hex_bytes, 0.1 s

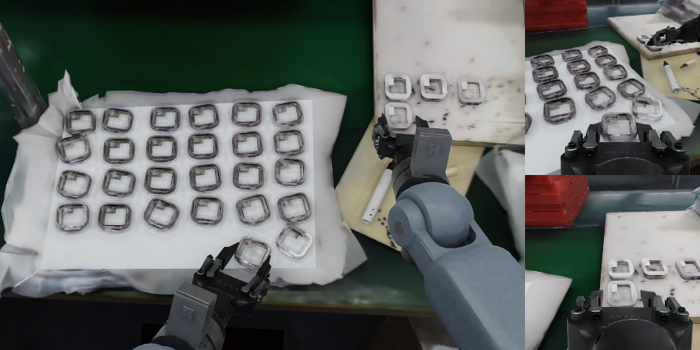R 224 944 564, 4 55 83, 100 3 -6, 53. L -16 933 327, 35 58 74, 91 -3 -41, 50. Camera 989, 0 90 44, 100 0 0

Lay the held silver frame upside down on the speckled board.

86E7B875481376B9777C58957F47A9734831763A80
